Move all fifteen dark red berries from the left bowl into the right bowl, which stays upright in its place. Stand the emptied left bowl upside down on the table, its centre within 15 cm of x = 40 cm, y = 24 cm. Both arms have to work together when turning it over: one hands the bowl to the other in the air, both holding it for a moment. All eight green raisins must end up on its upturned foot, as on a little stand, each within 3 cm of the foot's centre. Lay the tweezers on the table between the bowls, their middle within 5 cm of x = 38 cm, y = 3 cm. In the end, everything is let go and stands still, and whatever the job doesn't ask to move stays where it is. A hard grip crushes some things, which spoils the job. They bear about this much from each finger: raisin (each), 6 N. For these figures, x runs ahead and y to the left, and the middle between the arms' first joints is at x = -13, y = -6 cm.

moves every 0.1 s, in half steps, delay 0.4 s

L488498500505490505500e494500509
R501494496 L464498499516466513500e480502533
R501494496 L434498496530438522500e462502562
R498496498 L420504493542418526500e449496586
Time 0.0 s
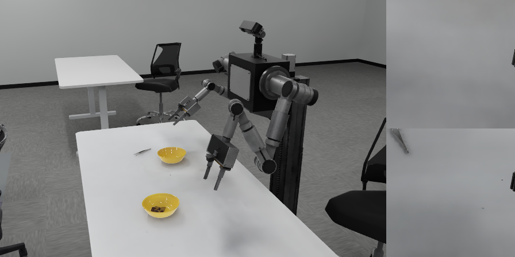C520 R467691789426561472466502594093e579671846 L518688592469594487463500593092e575674608

R498496498 L418514495551408524500e442488603
R501496496 L430530503554412518500e444478605
L446540514549422511500e455474599
L465538522538442503500e467474577
L480528521524466500500e479480549
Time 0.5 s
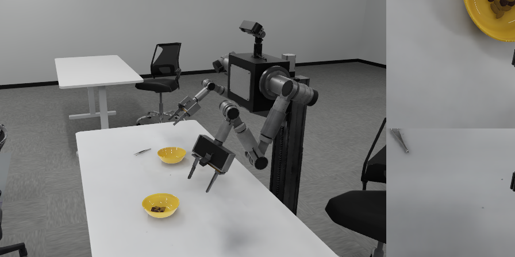C520 R467691789426561472466501594093e580671846 L504689590458590492424470557092e569674621

L492512511508490500500e492492521
L501504506
L501500504
hold
L501502504
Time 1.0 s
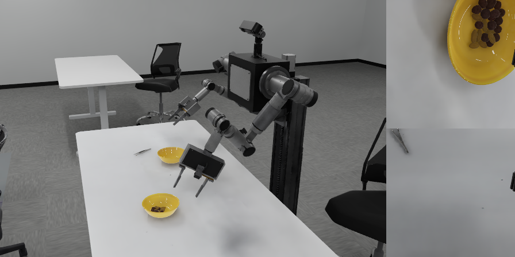C520 R467691789426561472466501594093e579671846 L493697593454589497411454496092e559669641

L502502502
hold
L496510501500500500460
L489522502500500500460
L487526502500500500460
L487526502500500498460
L487526502502500500473
L488524500502500500486
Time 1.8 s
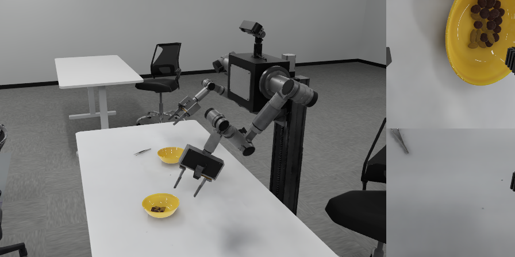C520 R467691789426561472466501594093e579671846 L492698593454589497411454497076e559669642

L492520500500500500495
L490520500
L489526502
L487526502
L490520500
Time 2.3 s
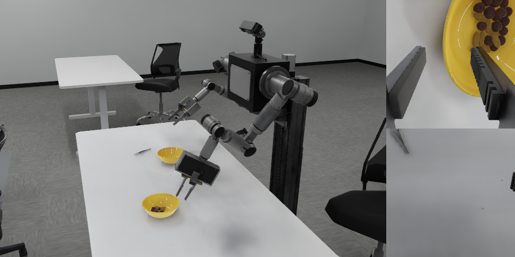C520 R467691789426561472466501594093e579671846 L489704593454589498411454496032e561670642

L492520500
L490522500
L490522500
L494514501
L498504500500500500469
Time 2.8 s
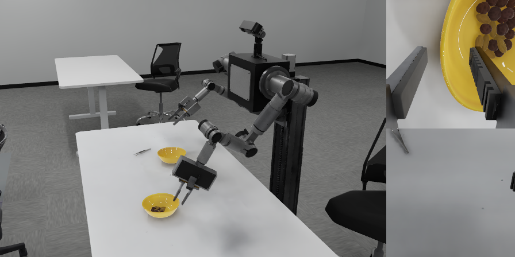C520 R467691789426561472466501594093e579671846 L486710593454589497411454497030e562671643

L500500500500500500469
L500500500500500500480
L500500500500500500493
hold
hold
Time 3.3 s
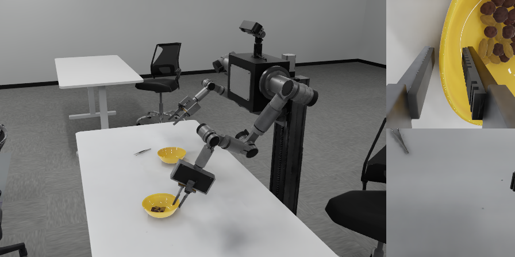C520 R467691789426561472466501594093e579671846 L484713593454589497411454497014e563671643

hold
L500488500
L502474500
L500454500
L498438500
L500462500
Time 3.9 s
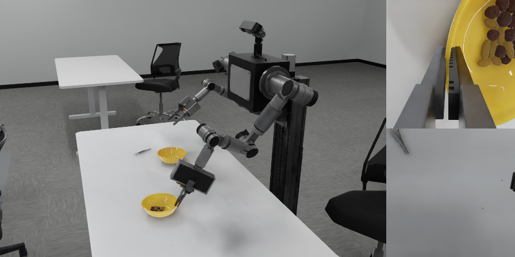C520 R467691789426561472466501594093e579671846 L484713593454589498411454496002e562671642

L498486498
hold
hold
hold
L502500498498502498498e499500496
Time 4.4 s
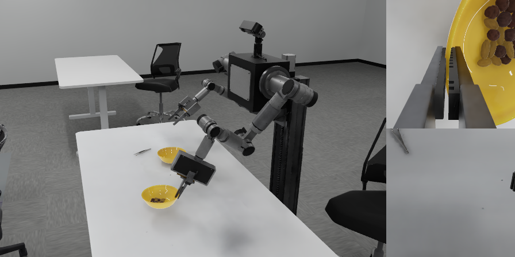C520 R467691789426561472466501594093e579671846 L485703593454589498411454497003e559668641

L508498491491506494498e503504493
L514496482479512490498e508508487
L521494475468520486498e514514482
L528490471461526482498e519518477
L530484471455528477498e521518473
L532478471450532474498e524520470
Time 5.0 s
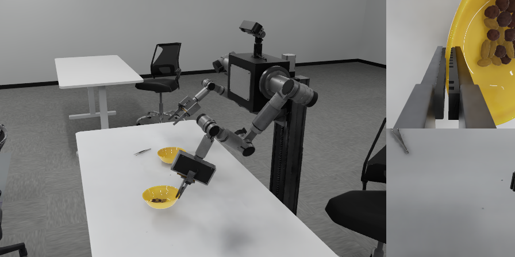C520 R467691789426561472466501594093e579671846 L485703592457590495410457501003e559669640

L533474476446534474498e528522469
L532472484444536473498e532522469
L530468493444538471498e532520469
L528468503448536472498e532518471
L524468515450536474498e531516473
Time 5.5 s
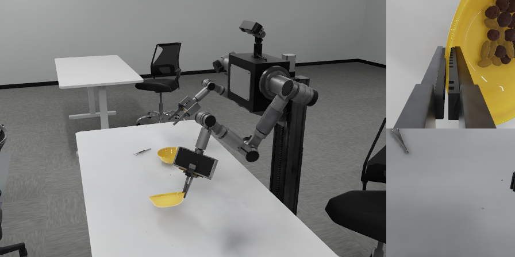C520 R467691789426561472466501594093e579671846 L492698585469589468409482539002e564673634

L525472519451534477498e533516474
L523476527457532480498e533514478
L523480531463530481498e530512481
L523484531468526484498e525510484
L520488526474520487498e521508486
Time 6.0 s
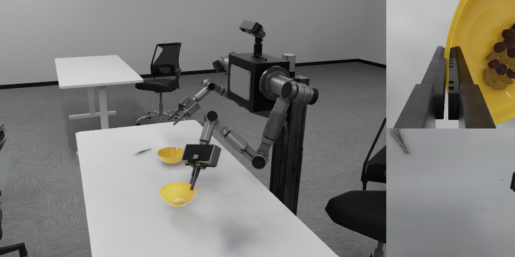C520 R467691789426561472466501594093e579671846 L499690586472572437430530565002e572678626

L514492521481514490498e514504490
L508496512489508494498e509502494
L504498503e505502497
hold
hold
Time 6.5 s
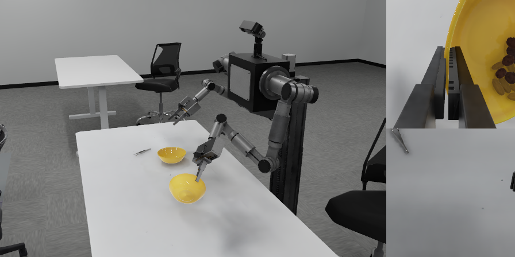C520 R467691789426561472466501594093e579671846 L504685594465556425452558566002e579681622

hold
hold
hold
L501500482496498501498e507502495
L506502434480490496498e517504487
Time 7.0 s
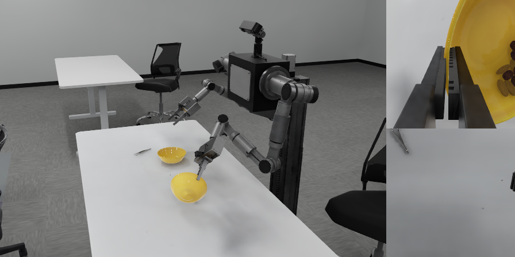C520 R467691789426561472466501594093e579671846 L505685595464555424455561565002e580681621

L517500377463480491498e528504479
L530496341450476485498e538504470
L546492319442478475498e545504466
L555492325441482465498e547502466
L557494346448484462498e542500471
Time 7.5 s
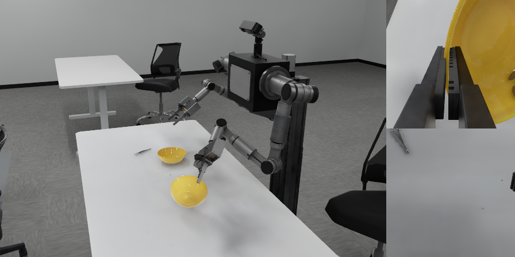C520 R467691789426561472466501594093e579671846 L506685585469547417453568556002e582681619

L546500384463490467498e533500478
L529500434480496478498e523500486
L513500474492498490498e509500494
L501500496
hold
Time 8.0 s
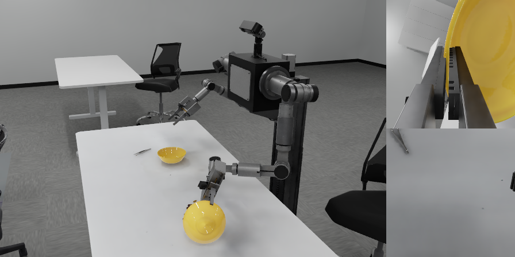C520 R467691789426561472466501594093e579671846 L518683542492506400470595508003e593682612

hold
hold
L496472511
L492446523
L491436527
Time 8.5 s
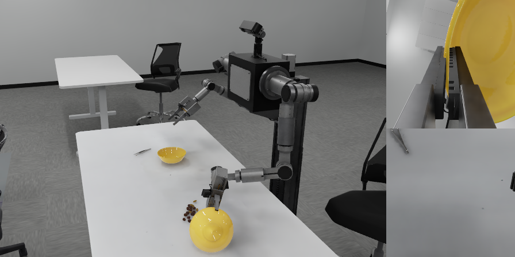C520 R467691789426561472466501594093e579671846 L521684536494500400477597501003e595682610

L491438525
L493464515
L497490504
hold
hold
L486506510504506501498e500500502
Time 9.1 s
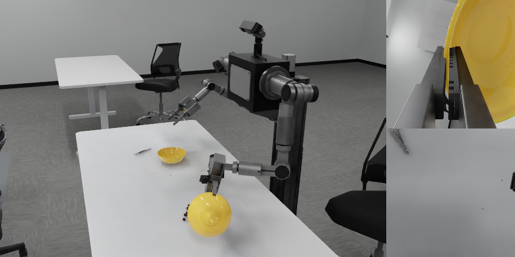C520 R467691789426561472466501594093e579671846 L519671541494500400477597501003e592682611

L445516532513520505498e493500505
L396526568527538507498e482500511
L352530615539554509498e472498517
L326520667544568512498e465498522
L321500717546578517498e463496526
L338474757545584519498e463496526
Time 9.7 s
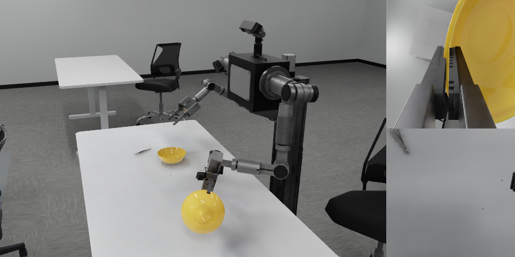C520 R467691789426561472466501594093e579671846 L514672544488504401476597507003e591682612

L376448774541584518498e465494526
L414426777537582519498e467494524
L454420746531570518498e474494522
L485430690524554515498e479494516
L499454616512532510498e488496510
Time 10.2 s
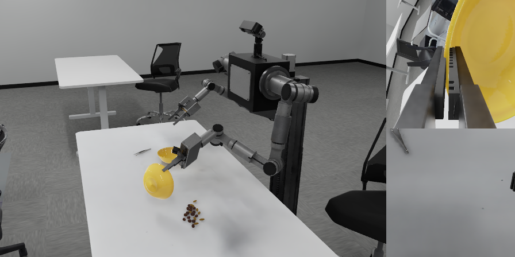C520 R467691789426561472466501594093e579671846 L468673600424534444490579561003e582681618

L501482541505512505498e495498503
L500498508
L500500500
hold
hold
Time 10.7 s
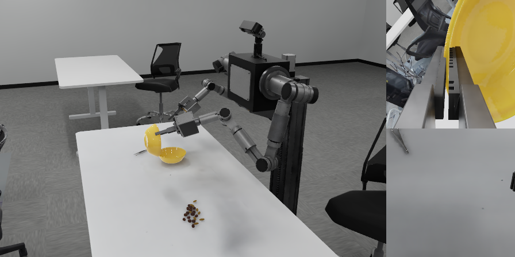C520 R467691789426561472466501594093e579671845 L459657649404529494515565575002e577680622

R492502490498500502500e495504495
R475504461491496504500e486518479
R454504420484492511500e469534458
R438498376480488519500e455546439
R431490335478482522500e437552421
R435474303479476527500e423550410
R449452273480472533500e414542403
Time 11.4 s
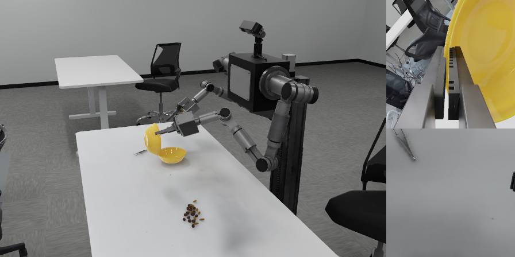C520 R463691783425558468463505593093e576674842 L459656650404529494515564575002e577680622

R472432259483468537500e412530402
R498420260488466543500e412520406
R520416282492468543500e418508416
R535422315495472540500e428500428
R538438363496478530500e445496445
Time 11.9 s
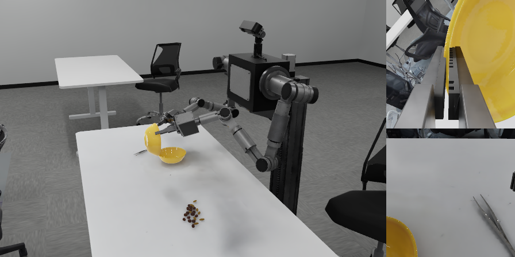C520 R448685733424531443443510582093e559686821 L459656650404529494515564575002e577680622

R527462420499486518500e467496467
R509486473500496508500e490498488
R501496494
hold
hold
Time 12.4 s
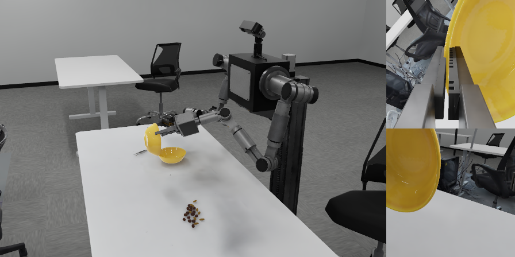C520 R454667685435504424424492565093e541687803 L459656650404529494515564575002e577680622

hold
R493500493500500500460
R486500487500500500460
R485500485500500500460
R488500488498500500461
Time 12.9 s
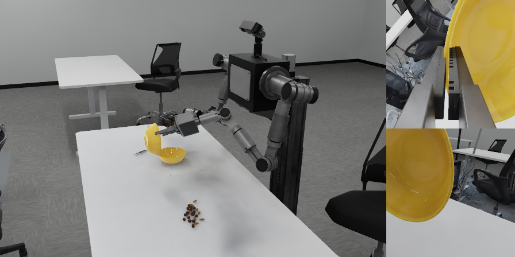C520 R455666683436502424424489564093e540687801 L459656650404529494515564575002e577680622

R490498488500500500474
R490498490500500500487
R490498490500500500495
R491500492
R493498493
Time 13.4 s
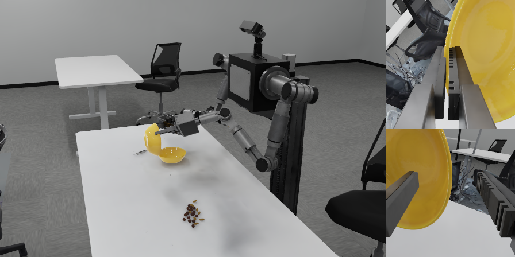C520 R452666681435502424424489564043e537687799 L459656650404529494515564575002e577680622

R495500495
R497500495
R495500495
R495498493
R495500493
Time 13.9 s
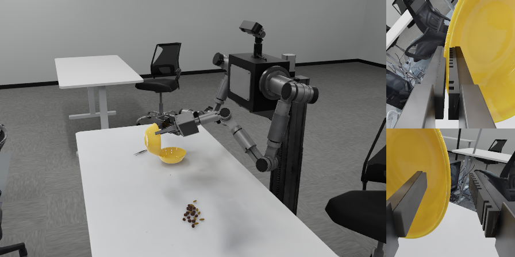C520 R450666678435502424424489564031e535686796 L459656650404529494515564575002e577680622

R495500495
R495500495
R495500493
R495500493
R497498495
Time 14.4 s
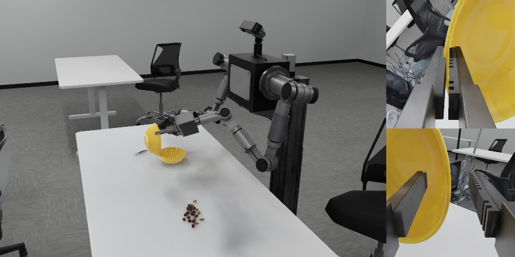C520 R448666677436502424424489564031e534686795 L459656650404529494515564575002e577680622

R497498495
R495500493
R495500493
R498500498500500500469
R500500500500500500469
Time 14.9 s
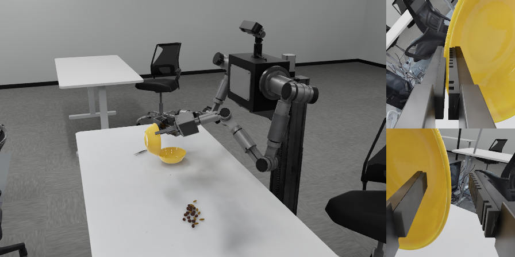C520 R447666675436502424424490564031e533685794 L459656650404529494515564575002e577680622

R500500500500500500479
R500498500500500500492
hold
hold
hold
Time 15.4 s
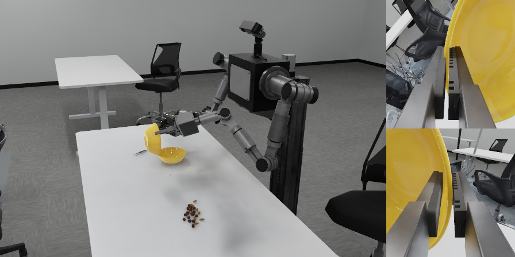C520 R447666674436502424424490564006e532685793 L459656650404529494515564575003e577680622

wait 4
L500500500500500500528
L500500500500500498528
L500500500500500500520
L500500500500500500507
hold
hold
hold
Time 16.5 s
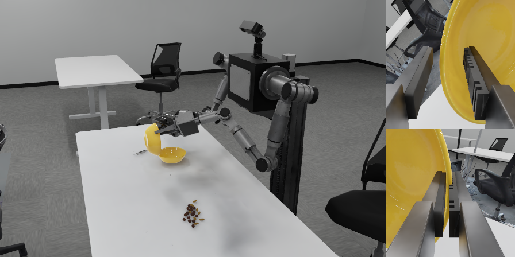C520 R447666674436503424424490564003e532685793 L459656650404529495515564575026e576680622

L516490501500500500520
L532478502500500500520
L538476503500498500532e514512535
L538476501500498500521e516514548
L535458466500500500522
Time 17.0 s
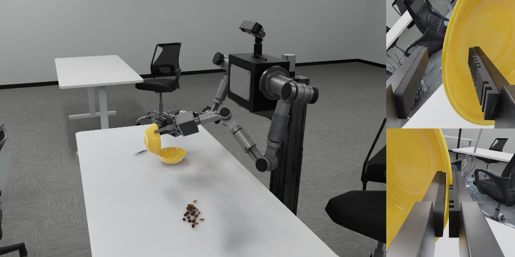C520 R447666674436503424424490564003e532685793 L460655650404529495515564575034e577680623

L532438429500500500511
L515458452
L504490489e495498505
Le502502513
hold
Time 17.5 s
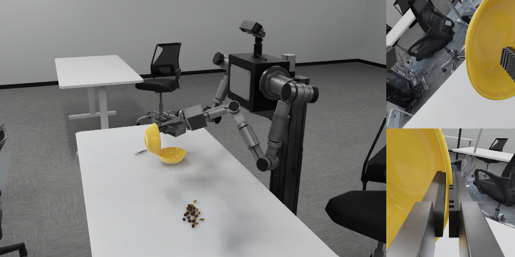C520 R447666674436503424424490564003e532685793 L469646645404529494515564575077e578681627

hold
hold
L496510489499498496500e494496497
L487542461501490484500e486490489
L480582421506478469500e473482481
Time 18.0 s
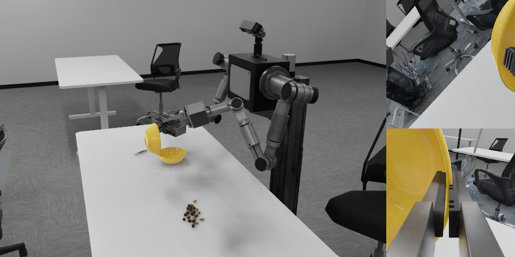C520 R447666674436503424424490564003e532685793 L471643641404528494514564575080e575680624

L486610381510464455500e464474473
L504624358516456446500e459468468
L529624345525450442500e456462463
L559616350533444441500e458458462
L582596375541444445500e460456464
L596574412546448448500e463456467
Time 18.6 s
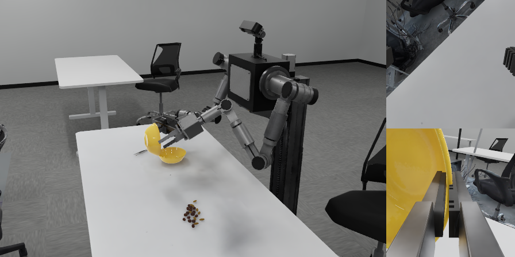C520 R447666674436503424424490564003e532685793 L468663621419554478515555582080e570676620

L593550450547456454500e467456471
L579524482541466465500e474464477
L560510497533476474500e481472482
L534502502521486486500e490482490
L512500502509494496500e496494497
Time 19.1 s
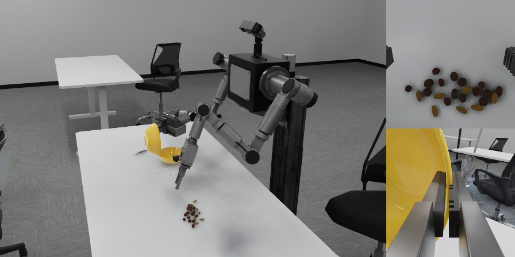C520 R447666674436503424424490564003e532685793 L487690589472593479490520598080e560665611

hold
hold
hold
hold
R504504489505498507498e497498495
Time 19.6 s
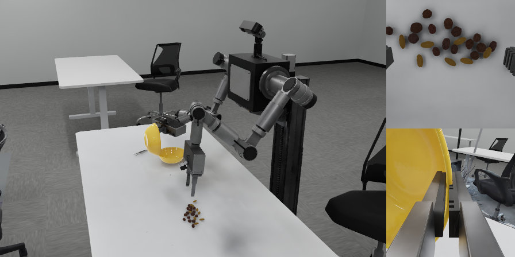C520 R447666674436503424424490564003e532685792 L498693588490599496476502597080e556659608

R514510458518494526498e489494484
R531514420531490551498e480488468
R553516390543484573498e472480454
R574522374550480591498e468476445
R591528373551476599498e468470443
R597538386550472601498e469470447
R595540404543472596498e472470454
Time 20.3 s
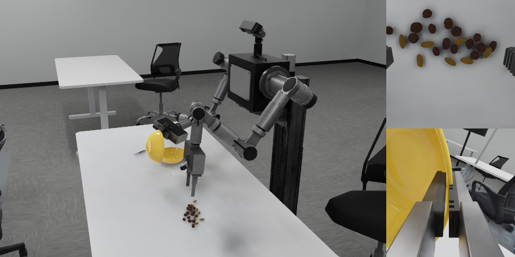C520 R451669662440499420428458555003e529683788 L498693588490599496476502597080e556659608

R576538433532476577498e482476464
R545524464517484542498e488484479
R515508486507494518498e493494493
R505500497
hold
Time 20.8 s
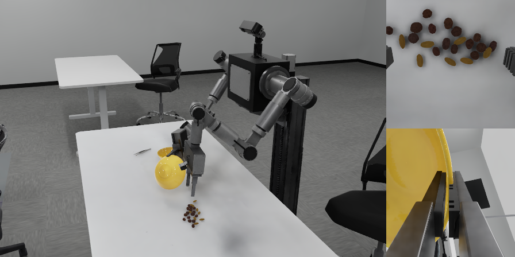C520 R475679634464495407488401510003e522676775 L498693588490599496476502597080e556659608

hold
hold
R500514500
R500524500
R500526500
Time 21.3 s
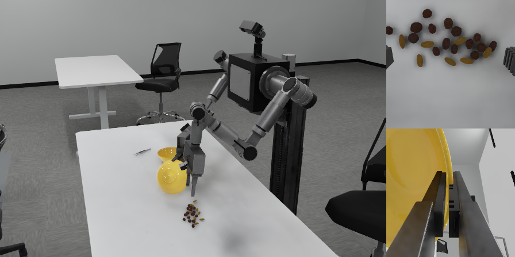C520 R478681630470495405501400505003e520674773 L498693588490599496476502597080e556659608

R500522500
R500518500
R503508507507500497514
R507500516515500495514
R506502523519500495528
R507506526519500497520
